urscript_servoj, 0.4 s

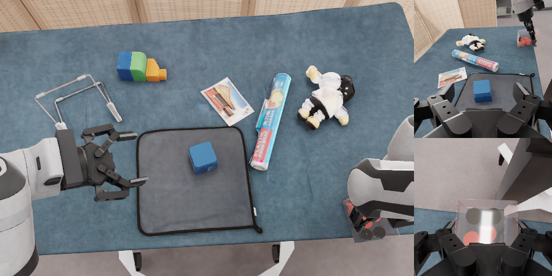R joints -25 0 -2 -162 -20 141 119, 228 -406 58, -39 -5 -92, -12 99 0, 74. L joints -32 -30 41 -167 -67 134 96, 365 127 235, 27 -84 -47, -96 -24 -13, 85. Camera 140 1 872, 38 -2 -93, -5 -100 0
servoj([-0.4331, -0.0021, -0.0423, -2.8280, -0.3531, 2.4531, 2.0766]) # right
rq_move(32) # right
servoj([-0.5511, -0.5153, 0.7106, -2.9088, -1.1700, 2.3424, 1.6832]) # left
rq_move(0) # left

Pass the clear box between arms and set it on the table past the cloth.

servoj([-0.4280, -0.0441, -0.0376, -2.8314, -0.3407, 2.4147, 2.0688]) # right
rq_move(153) # right
servoj([-0.5511, -0.5153, 0.7105, -2.9088, -1.1662, 2.3429, 1.6818]) # left
